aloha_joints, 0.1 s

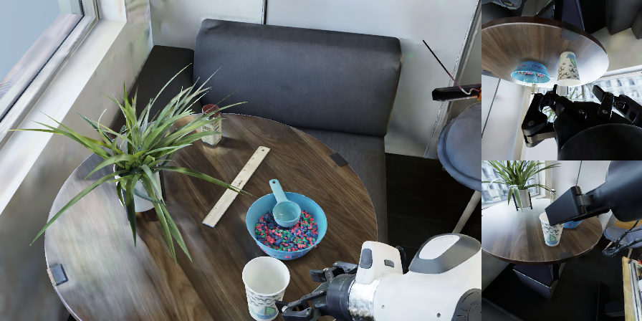R joints -2 -15 38 -125 -49 133 88, 534 273 144, 73 -28 -63, 38 93 2, 88. Camera 419 827 954, 28 -69 -67, -93 -38 1
[-0.030, -0.263, 0.669, -2.178, -0.861, 2.317, 1.533, 1.00]

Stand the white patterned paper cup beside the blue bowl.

[-0.022, -0.281, 0.664, -2.188, -0.827, 2.283, 1.512, 1.00]
